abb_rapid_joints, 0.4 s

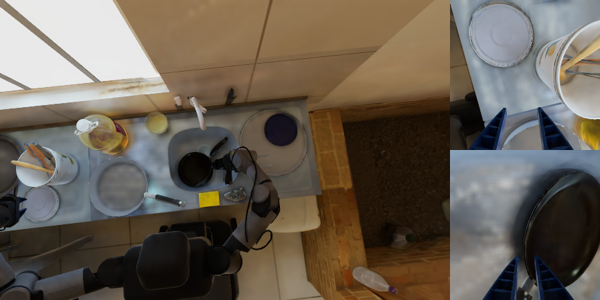R joints 101 -155 -77 -73 36 -50 -96, 397 -194 48, -7 52 -85, -3 85 52, 19. L joints -80 118 -60 -75 103 94 24, 289 604 391, 20 19 -96, 97 -14 17, 35. Camera 280 -240 1453, 14 -2 -99, -10 -99 0
T_ROB_R: MoveAbsJ [100.7,-154.6,-77.0,-73.2,35.6,-49.8,-96.5], vmax, fine, tool0;
T_ROB_R: g_MoveTo 18.8;
T_ROB_L: MoveAbsJ [-79.5,117.6,-60.4,-74.6,103.0,93.6,24.4], vmax, fine, tool0;
T_ROB_L: g_MoveTo 35.0;

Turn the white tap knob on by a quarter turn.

T_ROB_R: MoveAbsJ [95.6,-136.5,-79.9,-92.4,34.7,-42.8,-91.0], vmax, fine, tool0;
T_ROB_R: g_MoveTo 26.4;
T_ROB_L: g_MoveTo 35.4;
